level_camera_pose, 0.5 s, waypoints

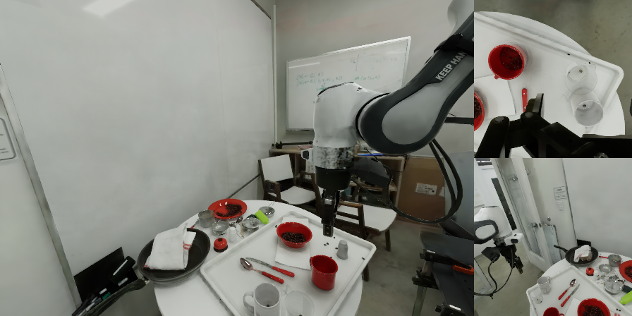R 221 308 431, 1 100 -1, -51 -1 -86, 83. Camera 649, -1 25 97, 100 6 0
R555577358501600499449499414083

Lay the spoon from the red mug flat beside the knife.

R554575358500600500448500414083
